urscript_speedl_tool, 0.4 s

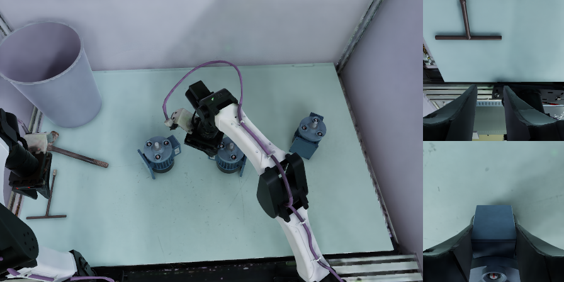R 16 844 431, -21 98 6, 27 0 96, 44. L -441 792 264, 1 100 -2, 100 -1 6, 30. Camera 926, 2 88 47, 100 -2 0

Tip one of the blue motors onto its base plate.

speedl(in_tool([-0.007, 0.039, -0.002, -0.14, 0.00, 0.63]), a=5) # right
rq_move(144) # right
speedl(in_tool([0.000, 0.000, 0.000, 0.00, 0.00, 0.00]), a=5) # left
rq_move(171) # left
